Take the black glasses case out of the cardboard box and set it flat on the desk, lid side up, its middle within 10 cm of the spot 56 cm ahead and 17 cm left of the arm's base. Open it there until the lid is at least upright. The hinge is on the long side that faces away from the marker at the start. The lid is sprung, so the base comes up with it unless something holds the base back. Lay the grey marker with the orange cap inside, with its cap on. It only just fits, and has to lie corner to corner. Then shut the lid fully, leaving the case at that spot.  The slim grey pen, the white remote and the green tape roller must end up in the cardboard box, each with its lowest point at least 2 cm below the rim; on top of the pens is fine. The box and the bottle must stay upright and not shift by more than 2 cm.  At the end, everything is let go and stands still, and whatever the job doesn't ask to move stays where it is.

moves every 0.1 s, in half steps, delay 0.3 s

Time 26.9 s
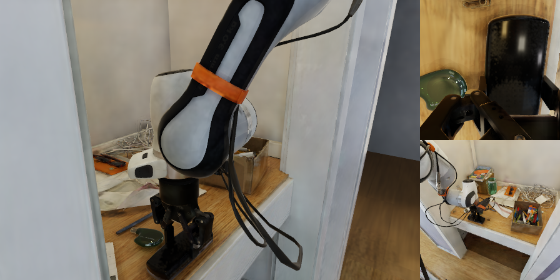C520 R488597365500600500581499442062e560449328

hold
hold
hold
hold
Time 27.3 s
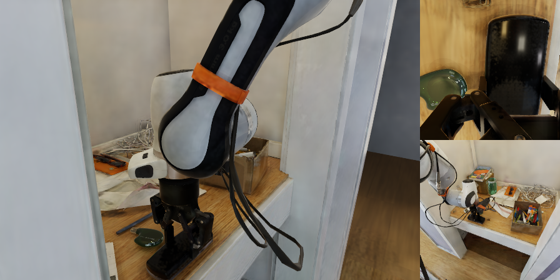C520 R488597365500600500581500442062e560449328

R514494485
R527486472
R548486450
R560486438
R550486444
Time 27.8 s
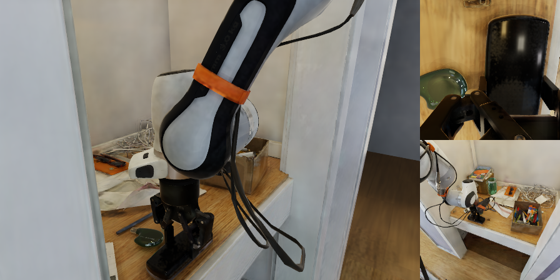C520 R489597365499600500581501442062e561449327

R547486446
R540486454
R535488459
R530488464
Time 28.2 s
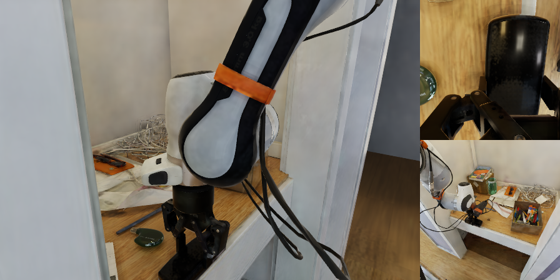C520 R496597358499600499581500442062e564445325

R518488474
R511494482
R506500487
R504506487
